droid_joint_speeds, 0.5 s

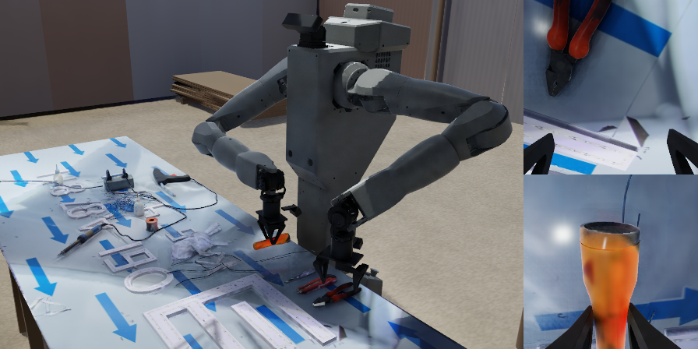R joints -57 -17 94 104 34 -6 85, 352 135 73, 0 0 -100, 11 99 0, 26. L joints 54 92 -86 -111 -37 -36 51, 372 499 99, 0 0 -100, -42 91 0, 89. Torso joints -71. Base. Head 0 54. Camera 1240 1435 877, -51 -79 -34, -84 55 0

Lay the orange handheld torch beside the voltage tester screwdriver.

[0.00, 0.31, 0.06, -0.28, 0.00, 0.16, -0.03, 1.00, 0.00, 0.00, 0.00, 0.00, 0.00, 0.00, 0.00, 0.00, 0.000, 0.000, 0.000, 0.000, 0.00, 0.00]
